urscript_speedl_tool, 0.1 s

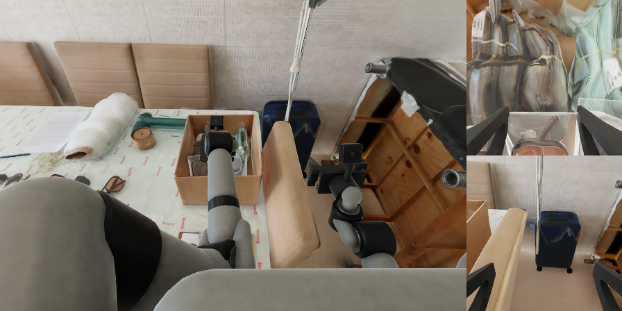R 257 457 422, -1 18 98, 100 -4 1, 89. L -52 569 564, 0 76 64, 100 1 0, 62. Base. Camera 683, 0 72 70, 100 0 0

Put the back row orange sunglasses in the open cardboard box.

speedl(in_tool([0.000, 0.000, 0.000, 0.00, 0.00, 0.00]), a=5) # right
rq_move(3) # right
speedl(in_tool([0.106, -0.066, -0.167, -0.19, 0.00, 0.04]), a=5) # left
rq_move(77) # left
set_base([0.000, 0.000, -0.01])
